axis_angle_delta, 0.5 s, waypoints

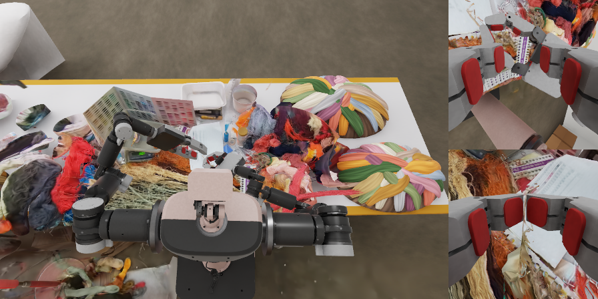R 456 65 136, 49 59 -64, 78 -63 0, 2. L 412 85 297, 0 -70 -71, -1 -71 70, 57. Camera -170 -33 1473, 46 0 -89, 2 -100 1

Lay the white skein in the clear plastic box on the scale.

right gripper: 0.4
left position: 0.0 0.0 0.0; rotation: 0.54 -0.80 -0.27 0.1; gripper: 5.7
